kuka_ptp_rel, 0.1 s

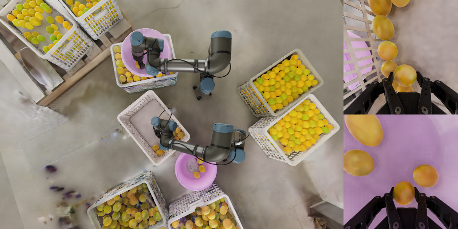R joints -115 -92 -93 -77 97 -215, 448 -625 321, 15 6 -99, -18 98 3, 59. L joints -123 -126 -88 -87 105 -54, 414 -38 39, -24 48 -85, 21 -82 -53, 69. Camera 403 -102 1473, -4 -7 -100, -93 37 1

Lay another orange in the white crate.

R: PTP_REL {A1 -0.02, A2 0.05, A3 0.26, A4 -0.32, A5 0.00, A6 -0.02}
R: GRIP(19.0)
L: GRIP(68.0)
